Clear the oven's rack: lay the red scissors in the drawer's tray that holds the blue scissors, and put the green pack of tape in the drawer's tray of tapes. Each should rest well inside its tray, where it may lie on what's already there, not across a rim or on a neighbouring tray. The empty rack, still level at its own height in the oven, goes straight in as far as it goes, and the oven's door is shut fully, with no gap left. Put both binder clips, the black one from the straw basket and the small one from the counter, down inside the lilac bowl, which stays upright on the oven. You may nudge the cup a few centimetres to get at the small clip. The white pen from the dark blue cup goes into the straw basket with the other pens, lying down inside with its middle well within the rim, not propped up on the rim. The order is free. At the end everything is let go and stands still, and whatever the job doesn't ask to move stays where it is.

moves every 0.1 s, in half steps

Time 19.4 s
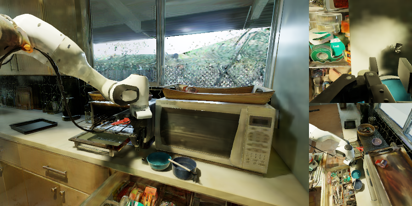C511 R482592422497600505540497591030e396482348

R524510532491506494500
R523510530491506494500
R521512532489506496500
R520512530489506496500
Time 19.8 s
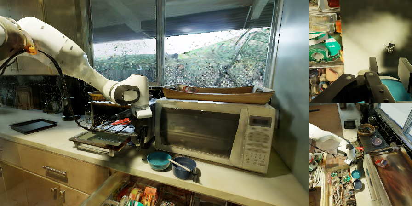C511 R483592425498600504542497591030e397483350

R519512526489506496500
R517510520490504497500
R515508514490504497500
R516508511490504497500
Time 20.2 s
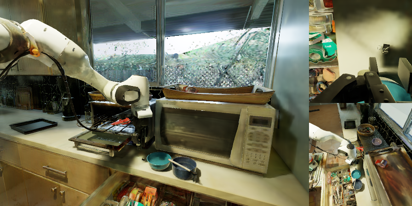C511 R483592427499600504542497591030e398484352

R514506509490504497500
R513506508490504497500
R512506509492502499500
R509504508
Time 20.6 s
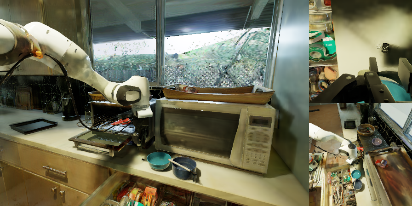C511 R484593427500600501543499590030e398486353

R508500504
R507496500
R503496498
R499496496
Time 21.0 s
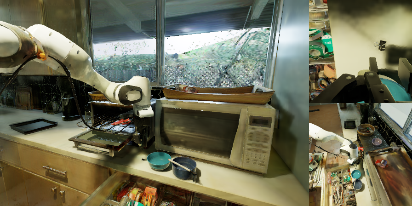C511 R485594428500600499543501590030e399487355

R498498497
R496498498
R494498499
R494498499
R496498498
R495498496
R496498495
R496498495
R495498496
R495498496
R495498496
R496498498
R496500498
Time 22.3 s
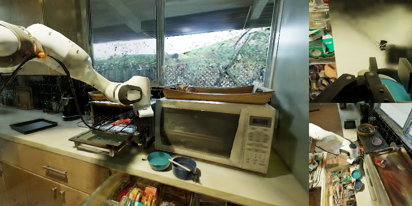C511 R485593428500600499544501590030e399487354

hold
hold
hold
hold
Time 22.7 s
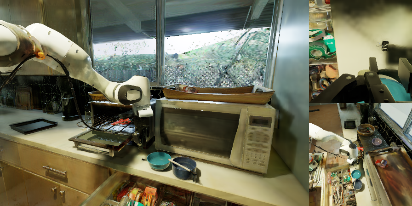C511 R485593427500600499543501590030e399486354

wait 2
R502512503502508499500
R501524504502516499500
R502546506502526499500
R502562509502534499500
R504562512502532499500
